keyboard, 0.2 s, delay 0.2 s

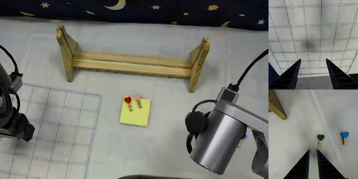R 194 834 176, 16 94 30, 88 0 -47, 20. L -296 787 148, -2 100 -8, 98 0 -18, 65. Camera 876, 0 94 33, 100 0 0

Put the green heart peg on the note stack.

R> a1 r1 w1
